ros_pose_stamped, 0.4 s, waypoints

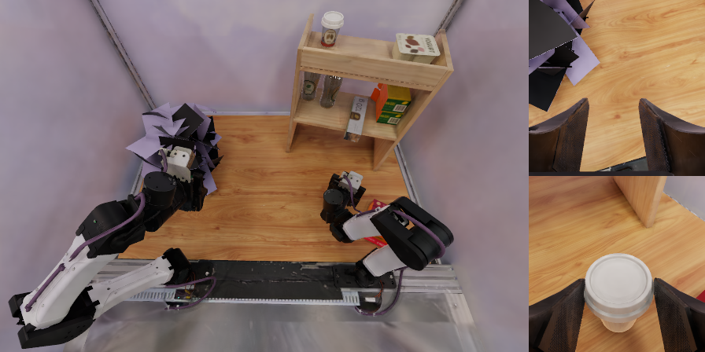R 310 -285 91, 82 -56 -8, -56 -83 5, 64. L 180 212 294, 83 -23 -52, -26 -97 1, 47. Camera -114 13 855, 51 2 -86, 2 -100 -1
right_pose: {position: {x: 0.3096, y: -0.2855, z: 0.0911}, orientation: {x: 0.708, y: -0.198, z: 0.642, w: 0.216}}
right_gripper: {position: 0.0639}
left_pose: {position: {x: 0.1797, y: 0.2124, z: 0.2940}, orientation: {x: 0.863, y: -0.111, z: 0.487, w: 0.071}}
left_gripper: {position: 0.0468}

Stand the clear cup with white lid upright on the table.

right_pose: {position: {x: 0.3077, y: -0.2856, z: 0.0925}, orientation: {x: 0.702, y: -0.208, z: 0.649, w: 0.208}}
right_gripper: {position: 0.0532}
left_pose: {position: {x: 0.1802, y: 0.2125, z: 0.2938}, orientation: {x: 0.864, y: -0.107, z: 0.487, w: 0.071}}
left_gripper: {position: 0.0469}
